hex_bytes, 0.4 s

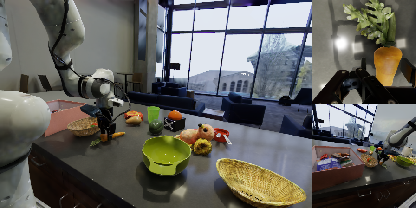R -244 363 728, 0 100 -1, -74 0 67, 59. Camera 382, 1 23 97, 100 -4 0

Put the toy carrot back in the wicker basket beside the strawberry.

8068027FF800800800567
